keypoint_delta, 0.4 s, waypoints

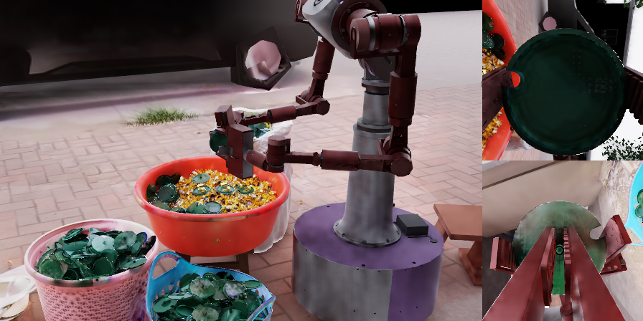R -74 584 1791, -20 5 -98, 17 98 2, 5. L -71 584 1777, -58 0 81, 0 -100 0, 76. Camera 1284, 0 34 94, 100 0 0

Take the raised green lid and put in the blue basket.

R500500500496480500504520500 L500500500500513500500487500
